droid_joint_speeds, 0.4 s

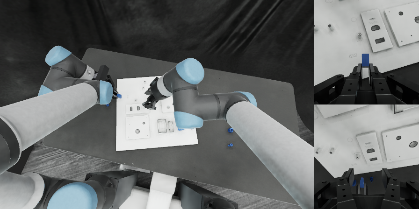R joints -165 -81 123 -141 -61 107, 410 120 138, 0 50 -86, -100 0 0, 46. L joints -178 -78 129 -139 -119 93, 429 285 76, 0 -48 -88, -100 0 0, 11. Camera 143 26 758, 37 7 -93, 18 -98 0

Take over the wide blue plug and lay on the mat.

[0.00, 0.00, 0.00, 0.00, 0.00, 0.00, 0.46, 0.42, 0.20, -0.15, 0.16, 0.02, 0.45, 1.00]
